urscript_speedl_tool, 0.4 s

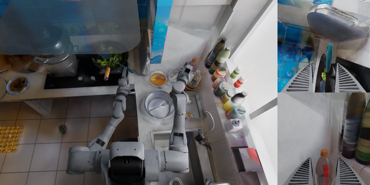R 414 1023 792, 49 29 82, 86 0 -51, 69. L -84 1154 826, 9 12 99, 16 98 -13, 60. Camera 1322, 2 88 48, 100 -2 0

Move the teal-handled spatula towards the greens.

speedl(in_tool([0.000, 0.000, 0.000, 0.00, 0.00, 0.00]), a=5) # right
rq_move(107) # right
speedl(in_tool([0.000, 0.002, -0.107, 0.00, 0.00, 0.00]), a=5) # left
rq_move(123) # left
